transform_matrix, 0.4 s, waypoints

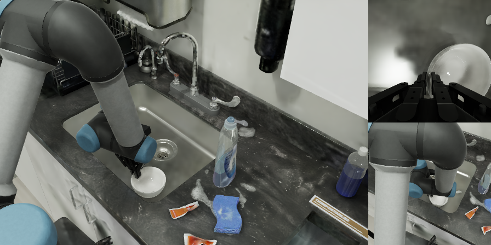R 430 227 -77, 3 -21 -98, 17 -96 21, 8. Camera -64 -488 903, 54 52 -66, 70 -71 0
matrix: 0.985 0.169 0.031 0.430 0.172 -0.963 -0.207 0.227 -0.005 0.209 -0.978 -0.077; gripper: 0.008

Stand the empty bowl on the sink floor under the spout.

matrix: 0.985 0.169 0.034 0.461 0.172 -0.963 -0.206 0.259 -0.001 0.208 -0.978 -0.046; gripper: 0.000
